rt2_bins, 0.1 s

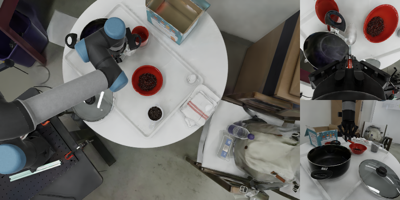R 597 56 181, -15 7 -99, -41 -91 0, 13. Camera 494 -285 1260, 7 7 -100, 71 -70 0

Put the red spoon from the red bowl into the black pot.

0 128 149 126 124 121 128 255
